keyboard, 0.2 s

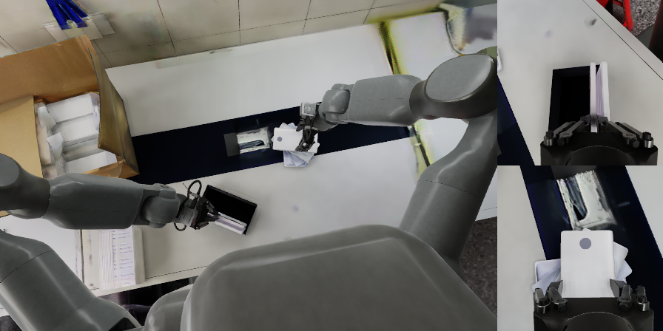R 168 1039 398, -23 97 2, 9 0 100, 72. L -97 1009 131, 45 89 3, -37 22 -90, 11. Camera 1081, 0 96 28, 100 0 0

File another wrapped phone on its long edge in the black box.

R> d1 r3 x13 L> d1 z14
